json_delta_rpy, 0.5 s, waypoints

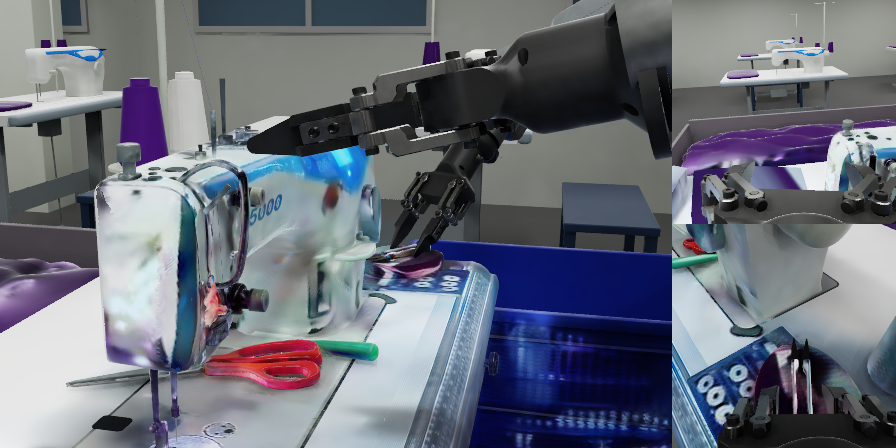R 349 -431 33, 41 58 -71, 82 -57 0, 43. L 302 216 267, 96 -13 -24, -14 -99 -3, 89. Camera 169 648 327, 24 -94 -23, -97 -25 0

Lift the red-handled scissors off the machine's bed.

{"right": {"position": {"x": -9.5, "y": -8.9, "z": 18.0}, "grip": 0.49}}
